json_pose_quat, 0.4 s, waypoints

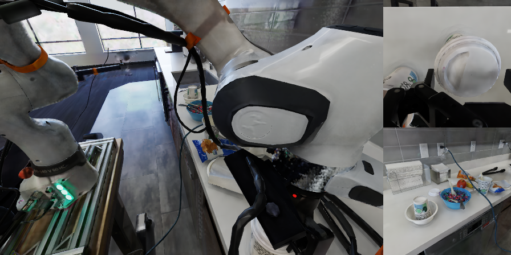R 510 -317 137, 1 -1 -100, 1 100 -1, 88. Camera 315 -445 496, 17 81 -55, 97 -23 -3
{"arm": {"position": [0.510, -0.317, 0.137], "rotation": [0.005, 0.003, 1.000, -0.003], "gripper": 0.088}}

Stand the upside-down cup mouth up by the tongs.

{"arm": {"position": [0.502, -0.258, 0.186], "rotation": [0.033, -0.015, 0.999, 0.008]}}
